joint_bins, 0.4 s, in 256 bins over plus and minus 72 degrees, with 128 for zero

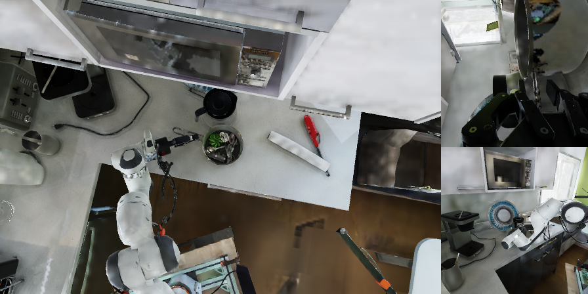R joints -6 33 6 -105 -89 93 52, 622 -266 100, 1 -100 -10, 8 10 -99, 38. Camera 375 -294 1467, 13 -4 -99, -29 -96 0

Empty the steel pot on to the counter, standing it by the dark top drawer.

128 128 128 128 127 128 128 0
